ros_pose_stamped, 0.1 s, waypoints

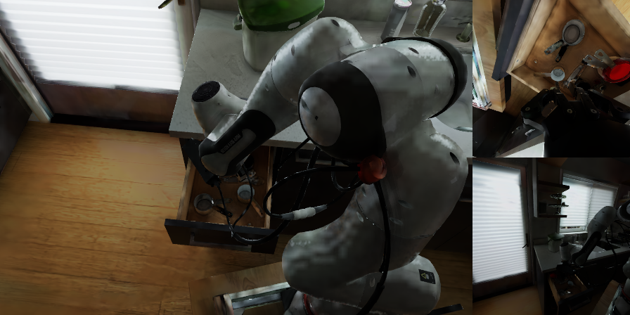R 397 126 -25, -9 -22 -97, 94 31 -15, 28. Camera -125 238 881, 54 -11 -84, -19 -98 1
pose: {position: {x: 0.3968, y: 0.1262, z: -0.0247}, orientation: {x: 0.576, y: 0.809, z: -0.113, w: 0.027}}
gripper: {position: 0.0283}

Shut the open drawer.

pose: {position: {x: 0.3858, y: 0.1115, z: -0.0113}, orientation: {x: 0.551, y: 0.826, z: -0.114, w: 0.033}}
gripper: {position: 0.0282}
